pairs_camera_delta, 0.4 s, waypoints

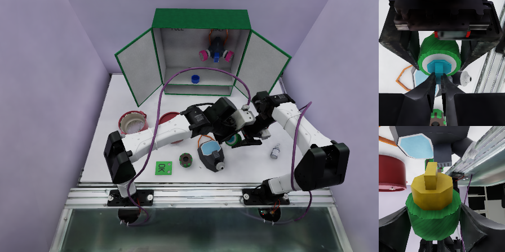R 183 58 745, -50 57 65, 27 82 -51, 62. L 160 46 714, 68 21 70, 28 81 -51, 9. Camera 850, 0 -49 -87

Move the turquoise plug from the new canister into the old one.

R: position x=+8 y=+3 z=+9 rotation rx=+0.0 ry=+1.1 rz=-1.2 grip=-41 | L: position x=-15 y=-4 z=-14 rotation rx=+0.1 ry=-0.1 rz=-0.1 grip=-9
